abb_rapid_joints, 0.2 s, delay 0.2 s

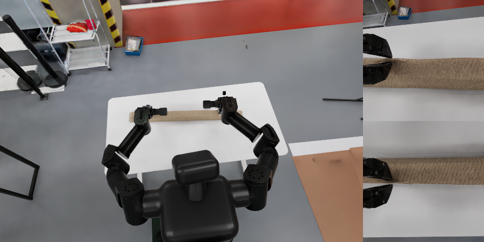R joints -57 -36 63 -79 25 41 63, 617 -262 74, 35 -3 -93, 93 -7 36, 9. L joints -52 30 -57 -76 -36 31 -57, 656 203 74, 51 -4 -86, -86 8 -51, 9. Camera -124 46 1348, 47 -3 -88, -11 -99 -2
T_ROB_R: MoveAbsJ [-57.0,-35.7,63.4,-79.0,25.5,41.2,63.1], vmax, fine, tool0;
T_ROB_R: g_MoveTo 9.0;
T_ROB_L: MoveAbsJ [-52.1,29.9,-57.3,-76.2,-36.5,30.9,-56.8], vmax, fine, tool0;
T_ROB_L: g_MoveTo 9.0;

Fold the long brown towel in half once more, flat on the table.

T_ROB_R: MoveAbsJ [-57.2,-31.5,63.3,-69.5,24.9,36.7,58.9], vmax, fine, tool0;
T_ROB_R: g_MoveTo 0.0;
T_ROB_L: MoveAbsJ [-52.2,26.4,-57.2,-67.6,-35.8,26.9,-50.7], vmax, fine, tool0;
T_ROB_L: g_MoveTo 0.0;
